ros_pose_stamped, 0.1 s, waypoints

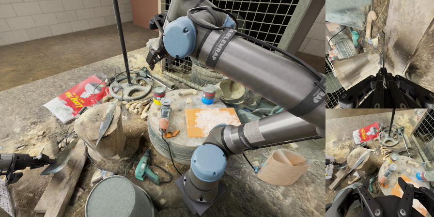R 373 -387 625, 47 2 -88, 1 -100 -1, 88. L 573 205 162, -1 -70 -72, 34 67 -66, 5. Camera -135 -40 919, 61 -43 -66, -59 -81 -1
right_pose: {position: {x: 0.3725, y: -0.3867, z: 0.6248}, orientation: {x: -0.970, y: -0.003, z: -0.245, w: 0.008}}
right_gripper: {position: 0.0876}
left_pose: {position: {x: 0.5726, y: 0.2051, z: 0.1623}, orientation: {x: 0.163, y: 0.912, z: -0.371, w: 0.060}}
left_gripper: {position: 0.0048}

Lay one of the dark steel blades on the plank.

left_pose: {position: {x: 0.5674, y: 0.2037, z: 0.1481}, orientation: {x: 0.162, y: 0.912, z: -0.372, w: 0.060}}
left_gripper: {position: 0.0000}
